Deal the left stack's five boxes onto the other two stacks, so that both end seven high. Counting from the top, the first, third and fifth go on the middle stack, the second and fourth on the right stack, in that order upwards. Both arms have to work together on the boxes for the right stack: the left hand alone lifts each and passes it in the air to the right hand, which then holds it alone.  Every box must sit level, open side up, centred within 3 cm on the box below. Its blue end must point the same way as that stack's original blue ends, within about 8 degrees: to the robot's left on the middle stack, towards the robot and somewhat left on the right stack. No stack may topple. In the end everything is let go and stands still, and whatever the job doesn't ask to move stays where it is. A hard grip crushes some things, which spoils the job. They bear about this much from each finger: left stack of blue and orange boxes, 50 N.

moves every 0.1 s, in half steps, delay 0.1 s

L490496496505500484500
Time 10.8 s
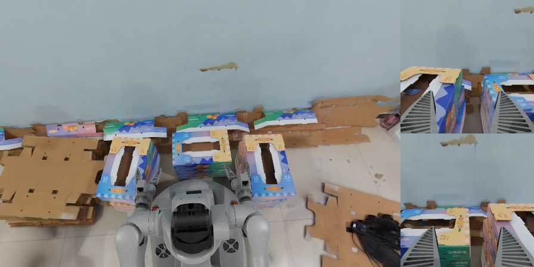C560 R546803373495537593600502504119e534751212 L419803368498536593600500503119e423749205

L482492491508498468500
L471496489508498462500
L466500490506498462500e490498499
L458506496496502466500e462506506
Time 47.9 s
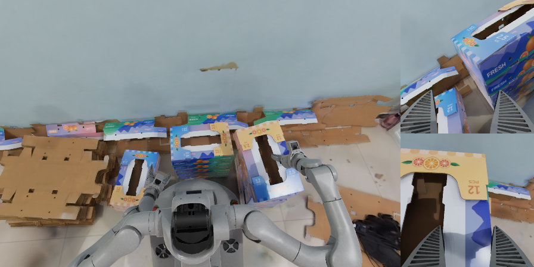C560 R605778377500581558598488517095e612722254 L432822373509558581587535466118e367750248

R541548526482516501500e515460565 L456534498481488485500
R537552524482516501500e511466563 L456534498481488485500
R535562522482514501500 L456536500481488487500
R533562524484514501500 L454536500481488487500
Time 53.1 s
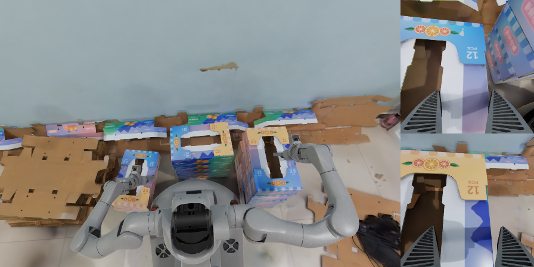C560 R619799385508591541600491501119e615719274 L401869380515588546599488489095e363757271

R495472488512500501500 L500492500
R495462486516498501500 L500484500
R497448484520498501500 L500468498
R499440482522500499500 L502460496
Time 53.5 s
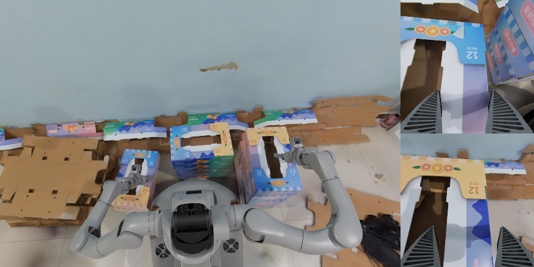C560 R617793382506587549600492502119e614718264 L401866381516587546599488490095e363756271

R501444482520500499500 L502454496
R501452482518500499500 L502450494
R501470490512500501500e486494457 L502470494
R500486498e493492482 L502494494
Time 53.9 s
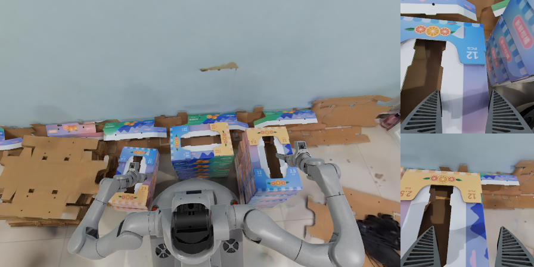C560 R617785379506581558600491501119e612719253 L401858381515587546599488490095e362754269

L502502496
L502500496
R500496502 L502500496
R500496502
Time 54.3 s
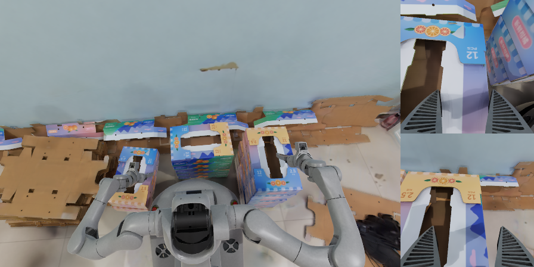C560 R617784379506580559600492501119e611718251 L401858380515588546599488489095e362753269

hold
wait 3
R474496505506500506500 L498490500502500504500
R448492507511500513500 L498482502504500506500
R431494511517500519500 L498482502504500506500
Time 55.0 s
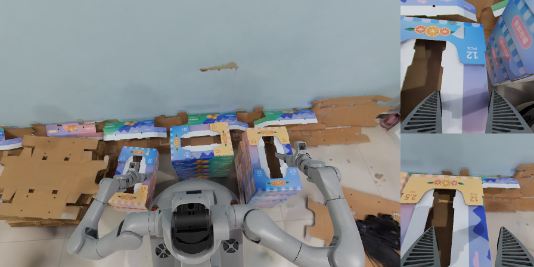C560 R614783379504579561600494501119e610719249 L401856380514587547599490489095e362753269

R429492514519500521500 L498484500506498506500
R427490516519500521500 L496484500508498508500
R425490518517500521500 L496486502508498508500
R425492518517500521500 L494486504508498508500
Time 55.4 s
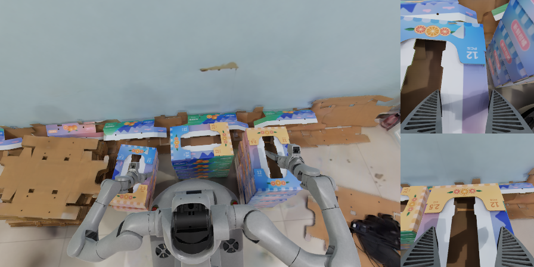C560 R597782382492570571600509502119e606725242 L400852380508586550599497489095e363753266

R427492516517500521500 L494486506508498508500
R457492510511500513500 L498492504506500506500
R455490512511500513500 L496492506506500506500
R437494513513498517500 L494490506506498508500
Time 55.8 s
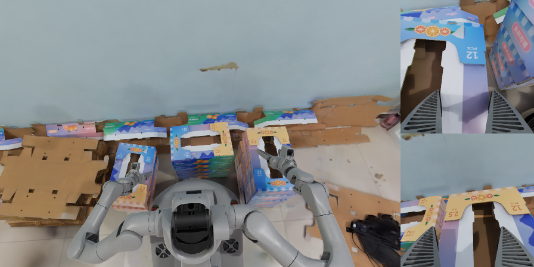C560 R587781384486563576598518503119e604730238 L399851381504585553599502490095e363754264

R425492516515498521500 L494490504508498508500
R455492512509500514500 L500494504506498504500
R455492512509500512500 L500494502506498504500
R437494513511500519500 L496490504506498506500
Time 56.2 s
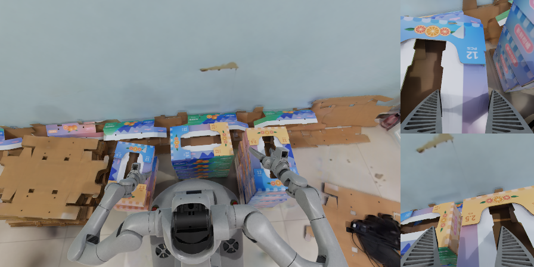C560 R575781386478555581595530506119e600736235 L398849381499582557599508491095e364754262

R425492514513498521500 L496490504508498508500
R455492512509500512500 L498494504506500506500
R453490512509500512500 L500496502504500506500
R437492513509498516500 L496494504506498508500
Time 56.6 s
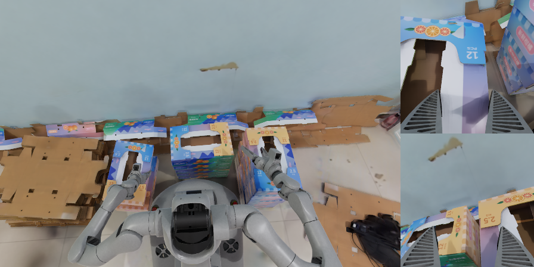C560 R563780388471547584591540509119e598741234 L397848381495580559599513492095e364755261

R427490514511498521500 L496488506508498508500
R451490512507500514500 L498492504506500504500
R451488512507498512500 L498494502506500504500
R437492511507498516500 L498492504506498506500
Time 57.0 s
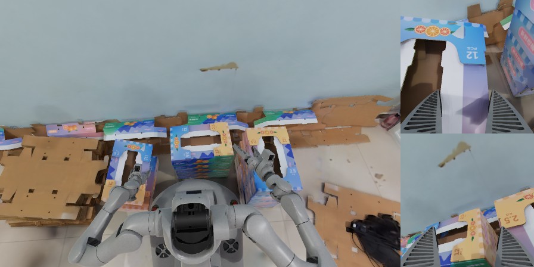C560 R552779390466539586586549512119e596746234 L396846382490578562598518493095e365755260

R423490512507496520500 L498492504508498508500
R449488511505498514500 L498492506506500506500
R449488511505498512500 L498494504506498506500
R435490511505498514500 L496492504506498508500
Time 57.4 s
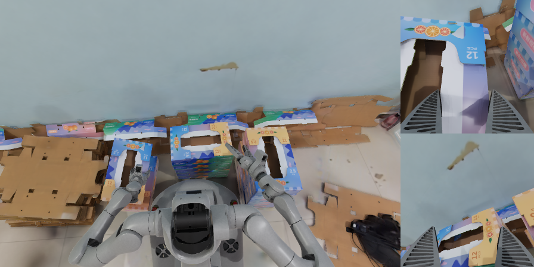C560 R540778392460532586580558516119e595750236 L395845382486575565597524494095e365756260

R423488512505496518500 L498488506508498508500
R447488509503496512500 L498490506506500504500
R449486509501496512500 L498494506506500504500
R436490507499494516500 L496492506508498506500
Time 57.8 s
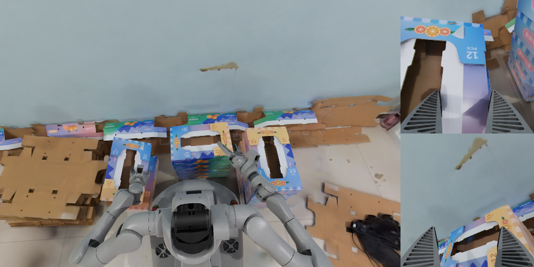C560 R528777393455526586574565519119e596755240 L394843383482572567596528495095e366757259

R423486508499494518500 L498490504508498508500e510518491
R448488507499496512500 L498492504506500506500e513520489
R446484505499494510500 L498494504506500506500
R434488505495492514500 L498494504506498506500
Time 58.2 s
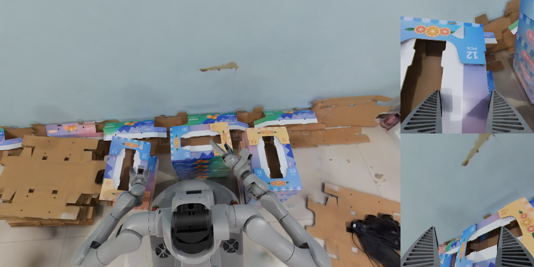C560 R516775394450522584566572520119e597759247 L394842383478568570594534497095e367759258

R422484506495492516500e509534557 L498492504506498508500
R446486505497494510500e504528540 L498490508506498506500
R446482505496492510500 L497488510508498506500e515522489
R434486503491492512500 L496488510508498506500e519526485
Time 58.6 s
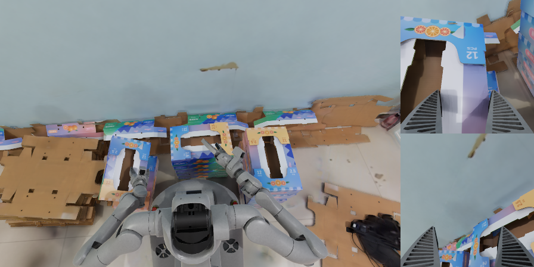C560 R504773394444521580558579520119e599764256 L393841384473564572592539500095e368761258

R424482502491490512500 L500494504506500506500
R448482503496492508500 L500494504506500504500
R448482503494490508500 L500492506506498506500e516520491
R434486499488488509500 L496492504506498508500e521528489
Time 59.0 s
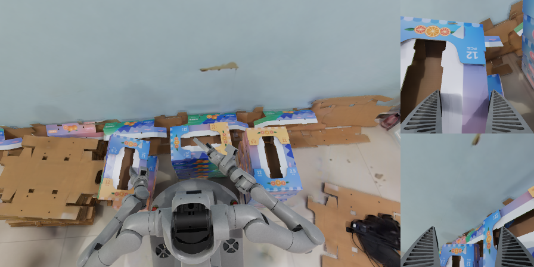C560 R491771394438522575551584518119e601766268 L392840384470561574590543501095e370764256

R428480502488488509500 L498492506508498508500
R452480506494492506500 L500496504506498504500
R452478506496492506500e493518562 L498494506504498506500
R436486497488488507500e484528573 L496490510506498508500e524530495
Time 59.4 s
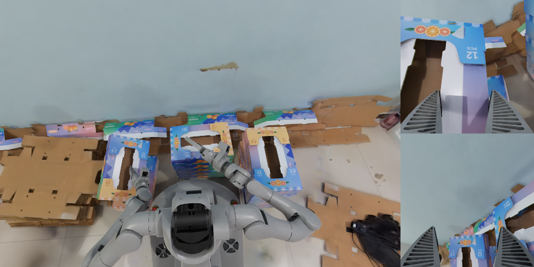C560 R480770393432524569546588514119e602768280 L392839384467557575588546503095e373767255

R430474502488486509500 L496492510505496510500e530536492
R458474508496492506500 L500500502504496504500
R456476506494490504500 L498496506504496506500
R436490495486486503500 L498492508506496508500
